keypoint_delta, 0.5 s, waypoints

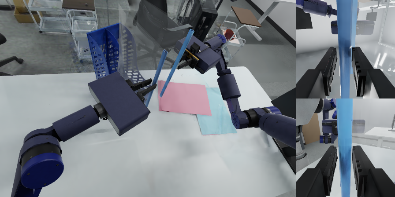R 162 318 353, -75 0 -66, -66 0 75, 15. L 64 317 250, 79 0 61, -61 0 79, 15. Base. Head -20 60. Camera 671, 15 83 53, 98 -18 0

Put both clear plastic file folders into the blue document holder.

R431519569485501516506501495 L448519580494498504479498529 B500500501 E501500
